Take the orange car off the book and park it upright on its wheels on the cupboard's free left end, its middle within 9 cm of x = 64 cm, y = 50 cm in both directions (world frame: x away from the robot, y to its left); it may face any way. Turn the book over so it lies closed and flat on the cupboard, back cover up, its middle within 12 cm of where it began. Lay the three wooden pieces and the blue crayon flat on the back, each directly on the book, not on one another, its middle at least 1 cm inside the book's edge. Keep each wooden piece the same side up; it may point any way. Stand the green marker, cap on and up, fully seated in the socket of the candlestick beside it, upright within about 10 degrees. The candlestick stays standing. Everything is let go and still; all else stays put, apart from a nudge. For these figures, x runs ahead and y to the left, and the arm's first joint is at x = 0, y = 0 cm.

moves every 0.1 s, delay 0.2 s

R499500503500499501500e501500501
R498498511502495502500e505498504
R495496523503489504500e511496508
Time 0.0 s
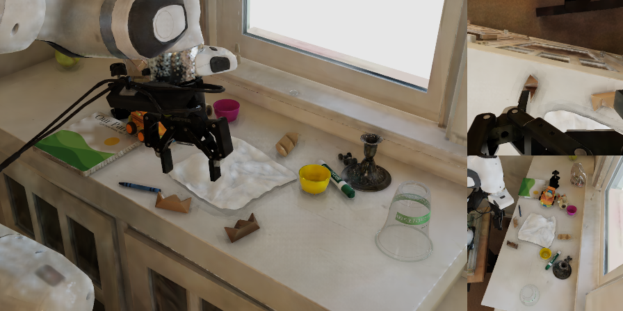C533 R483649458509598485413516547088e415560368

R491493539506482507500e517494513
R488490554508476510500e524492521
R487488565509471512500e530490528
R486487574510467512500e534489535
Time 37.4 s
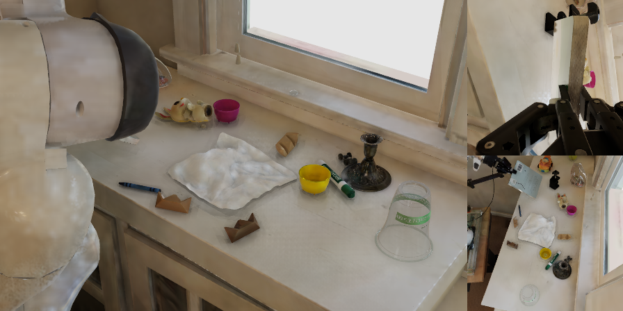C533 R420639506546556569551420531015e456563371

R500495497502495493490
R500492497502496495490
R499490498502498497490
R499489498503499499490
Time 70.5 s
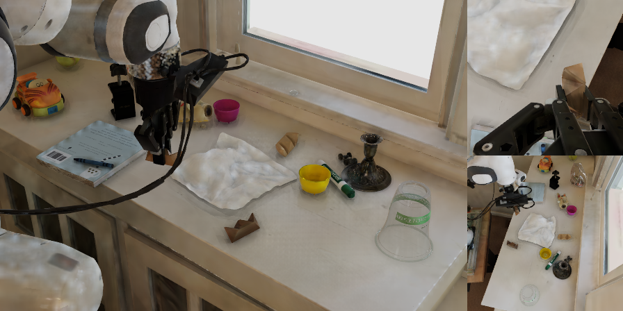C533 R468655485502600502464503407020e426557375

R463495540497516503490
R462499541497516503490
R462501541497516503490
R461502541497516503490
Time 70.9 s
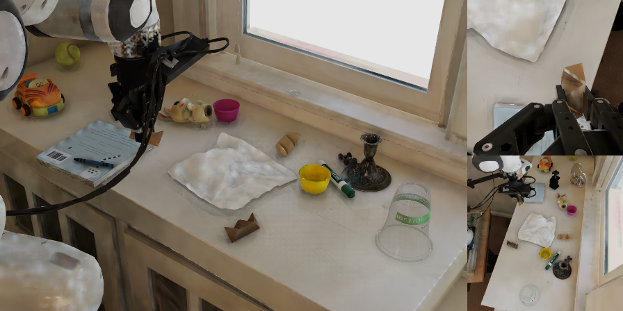C533 R459651496503600503452504412020e426556382

R461502541497516503490
R461502541497517503490
R461503541497517503490
R461504540497516503490
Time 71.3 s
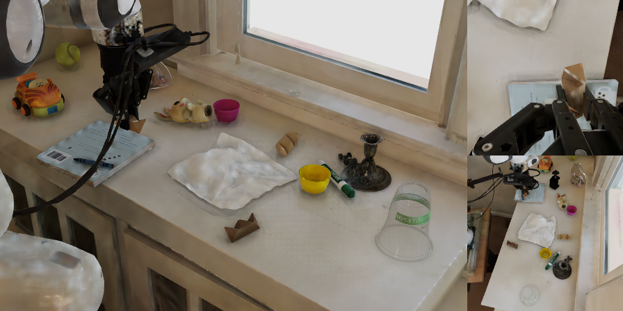C533 R450651508502600502441503419020e428555392

R462507540497516503490
R462511539497516503490
R463515538497516503490
R463519538497515502490
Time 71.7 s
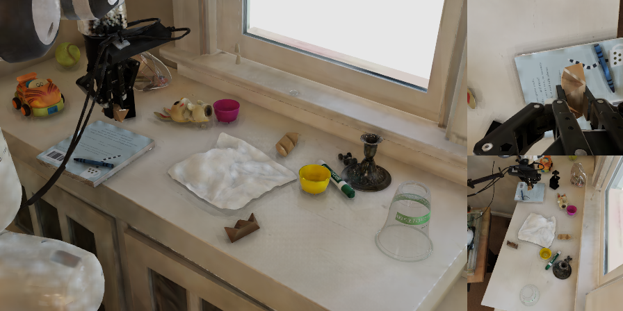C533 R442651519502600503430503428020e429556402

R466522536498514501490
R470524534498513501490
R478519526499510500490
R485521519499507499490
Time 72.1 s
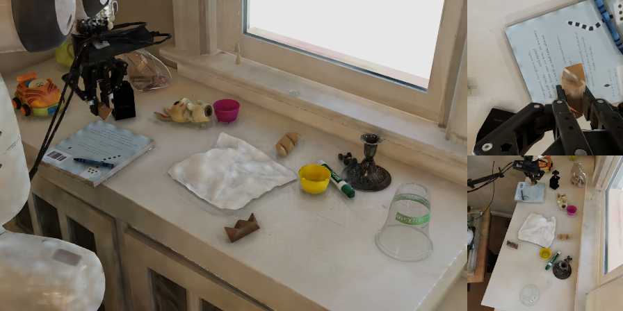C533 R433656529499600501422500438020e430558412

R490521513500505499490
R491520509500504499490
R492519506500504499490
R492517503500503498490
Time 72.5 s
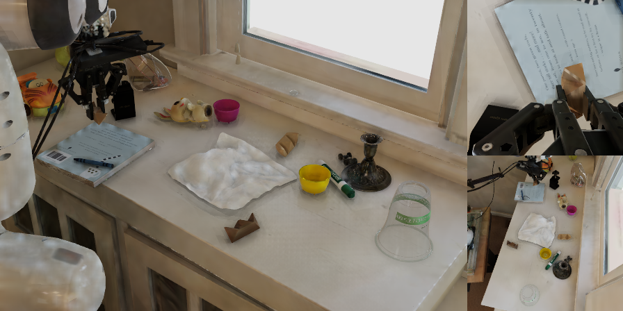C533 R430662534498600500419499442020e431560419

R492515502500503498490
R492514501500503498490
R492514500
R492513499
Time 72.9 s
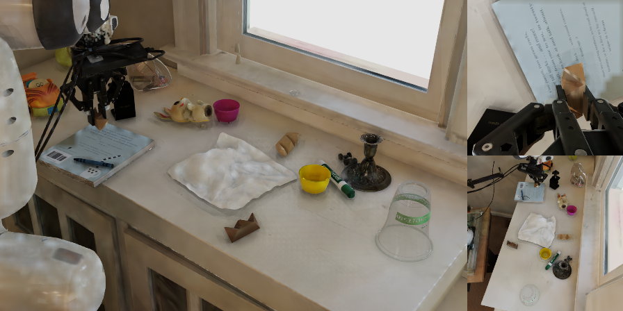C533 R430666535498600500418499443020e431561421

R492513499
R492512498
R493512498
R493510498
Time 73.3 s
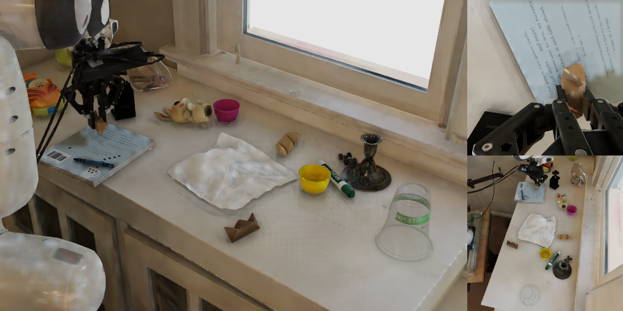C533 R429668536499600500418499443020e431562423

R493508498
R493507498
R493506498
R493505498
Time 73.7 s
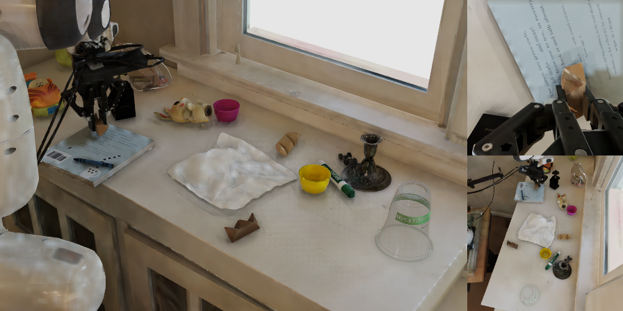C533 R429669536499600500418499443020e431562423

R495503498
R498501499
hold
hold
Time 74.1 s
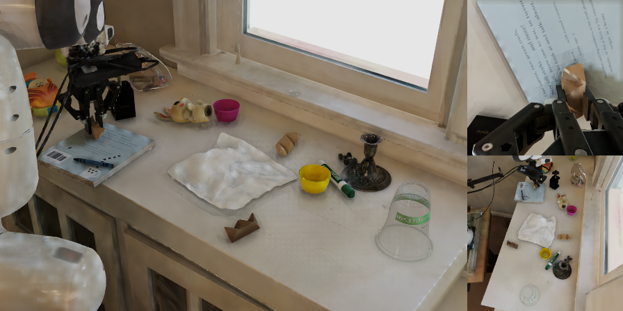C533 R427671535500600500417500444020e431562423

hold
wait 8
R501499500500499500518
R501499500500499500518
R500499500500499500518
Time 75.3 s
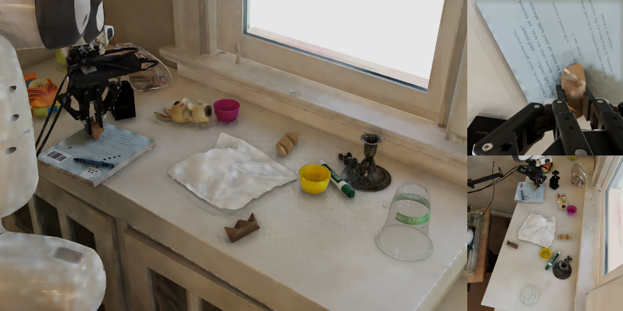C533 R427671535500600500417500445020e431562423

R500499500500499500510
hold
hold
hold
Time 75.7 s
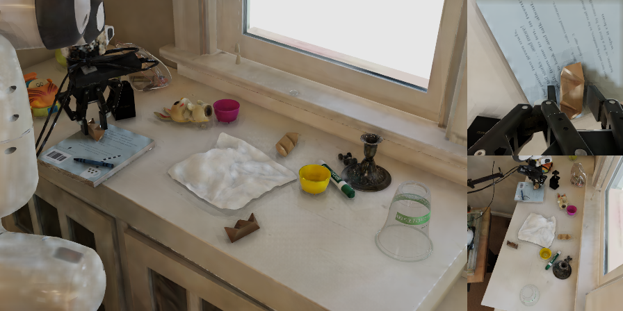C533 R428671535500600500417500445038e431562423

hold
hold
hold
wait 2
R500494499
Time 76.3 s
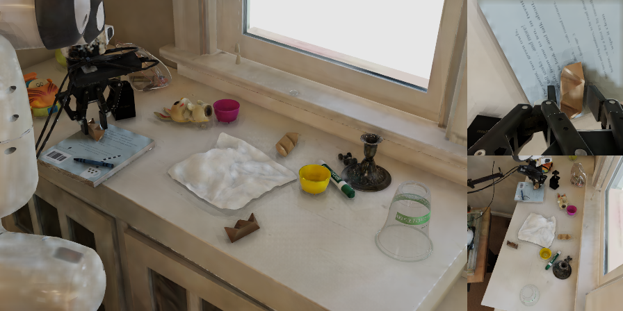C533 R428670535500600500417500444038e431562423

R500488499
R501473498
R501461497499501500500
R507458489498505501500
R513459483498509501500
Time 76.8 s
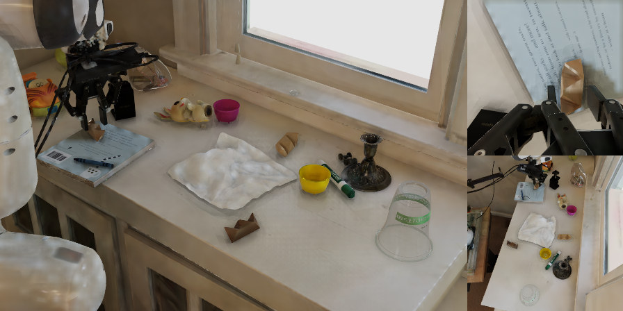C533 R428667536501600501417501444038e431561421

R520467475498513502507
R523473469498517502507
R524480464498520503509
R524485461499521503500
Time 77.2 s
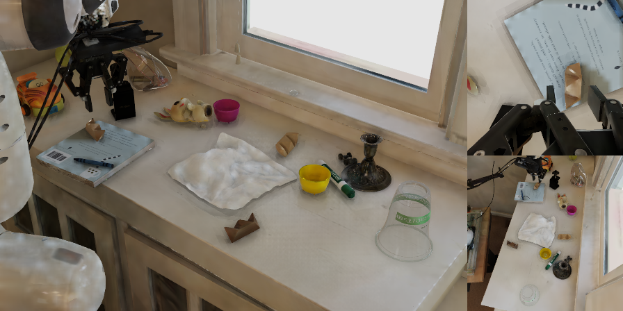C533 R433655533502600501414503449043e430559415

R524490458499522503500
R525493457499522503500
R525496456499522503500
R525499456499523503500
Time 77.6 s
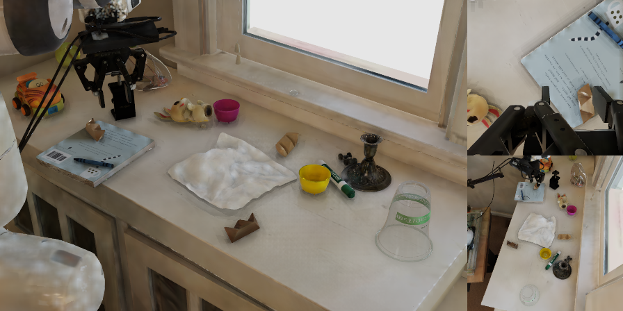C533 R444649524503600501406503465049e430557407

R524501457499523503500
R524501457499523504500
R524501458500523504500
R524501459500523504500
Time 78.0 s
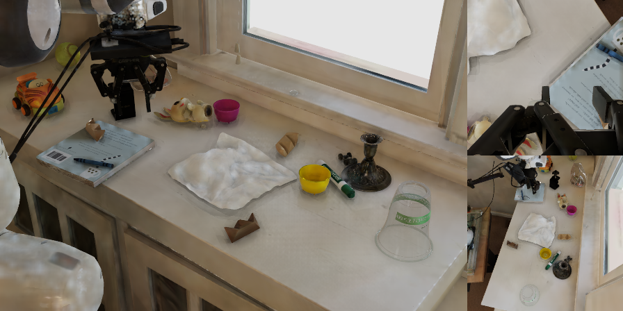C533 R454648513503600500401503484049e429556398

R524501459500523503500
R523501460500523503500
R523500460500523503500
R524500461500523503500
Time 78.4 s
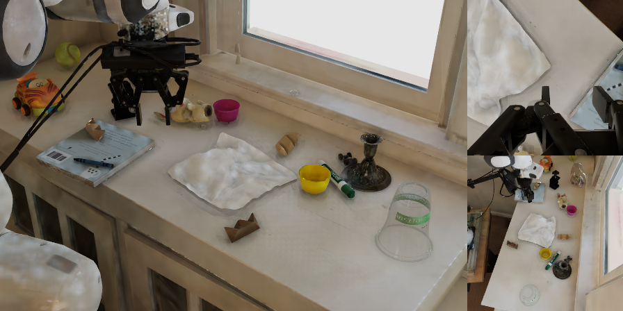C533 R465649502502600500400502504049e428555391

R525500461500523502500
R525500461500523502500
R525500460500522502500
R526500460500522502500
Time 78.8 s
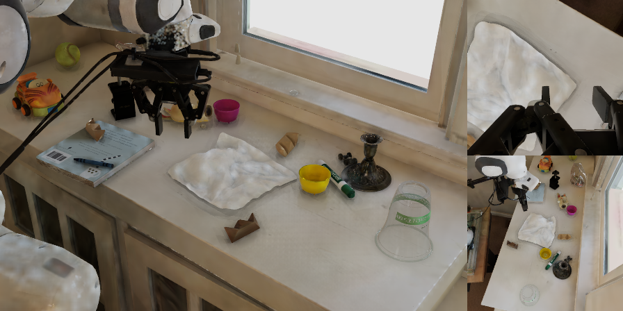C533 R474649492501600500403501524049e426555385

R527501460499522501500
R528501460499522501500
R528503461499522501500
R527504461499522501500
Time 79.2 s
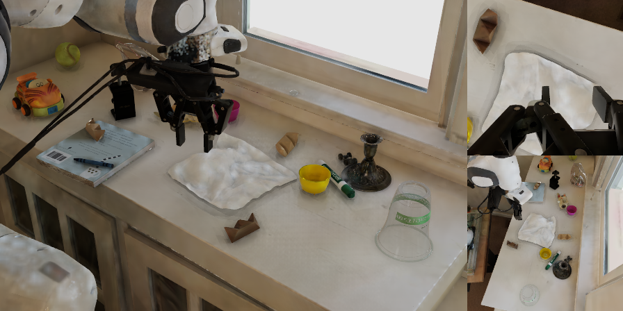C533 R484649482500600501410500543049e424556380

R527506462499522501500
R525507465499521501500
R518506474499516500500
R515506479499514500500
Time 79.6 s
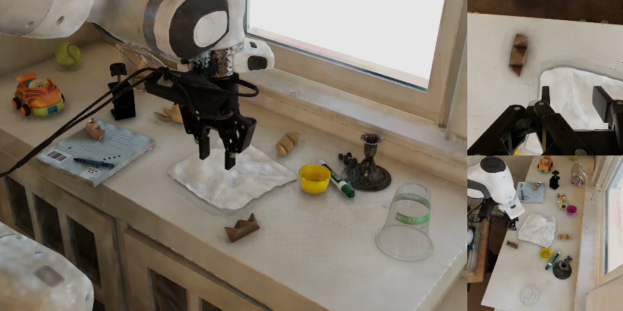C533 R494650471500600500420500560049e423556378

R512506483500512500500
R511506485500512500500
R511506487500511499500
R510506489500509499500
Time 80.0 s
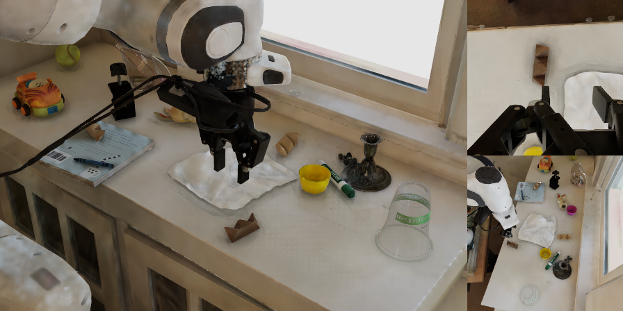C533 R499652465499600500427500569049e422557378

R507505493501507499500
R506504494501507499500
R506504494501507499500
R507504494501507499500
